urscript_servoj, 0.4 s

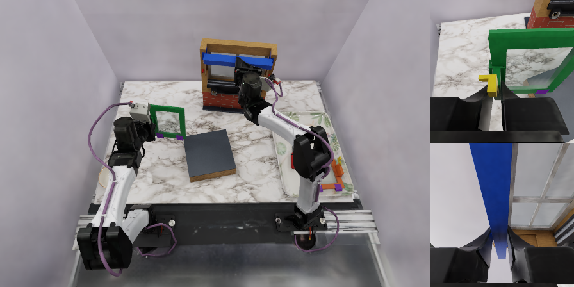R joints 31 112 89 26 37 88, 555 -64 332, 99 -12 4, 4 0 -100, 21. L joints 1 55 41 -5 11 3, 340 286 215, 93 -16 -33, -17 -99 1, 12. Camera -167 47 949, 50 -1 -87, -2 -100 0
servoj([0.5324, 1.9599, 1.5591, 0.4605, 0.6479, 1.5378]) # right
rq_move(190) # right
servoj([0.0234, 0.9677, 0.7166, -0.0795, 0.1917, 0.0444]) # left
rq_move(219) # left

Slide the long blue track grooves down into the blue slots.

servoj([0.5356, 1.9770, 1.5405, 0.4965, 0.6510, 1.5375]) # right
rq_move(253) # right
rq_move(255) # left
